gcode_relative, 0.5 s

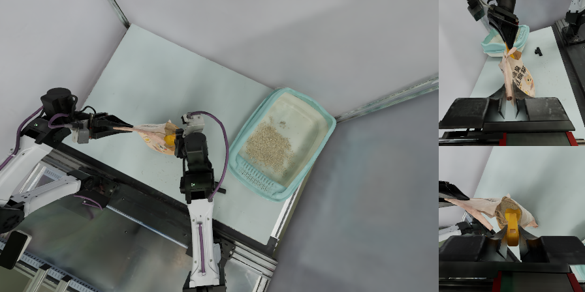R 339 -9 248, 39 71 -59, 56 -69 -45, 21. L 295 168 266, 23 -96 -13, -91 -17 -38, 12. Camera 313 -176 907, 11 4 -99, 44 -90 1

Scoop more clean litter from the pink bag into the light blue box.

T1 G91 G1 X-4.7 Y0.0 Z-3.7 A0.9 B-1.1 C0.3 S0.0
T2 G91 G1 X-0.3 Y-0.2 Z0.0 A0.0 B0.0 C0.0 S0.0
